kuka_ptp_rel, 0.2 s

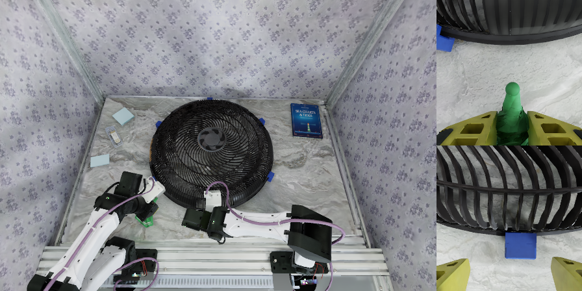R joints 75 100 64 -42 24 69, 150 12 52, 44 7 -90, 9 -100 -3, 64. L joints -13 52 32 -50 10 26, 178 239 68, 28 -24 -93, -64 -77 0, 20. Camera -92 4 968, 51 -1 -86, 2 -100 2

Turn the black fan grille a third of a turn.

R: PTP_REL {A1 0.12, A2 0.02, A3 -0.31, A4 0.11, A5 0.22, A6 0.21}
R: GRIP(64.3)
L: GRIP(0.0)
